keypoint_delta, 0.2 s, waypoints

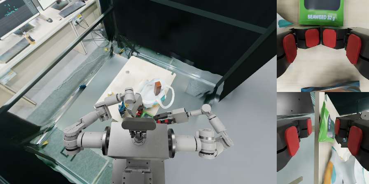R 156 1312 387, -91 40 -7, -41 -88 23, 71. L -3 1348 456, 17 98 -10, -49 0 -87, 1. Camera 1346, -1 88 47, 100 1 0

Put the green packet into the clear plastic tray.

R488500505495489502504510496 L500500500502500504498500496
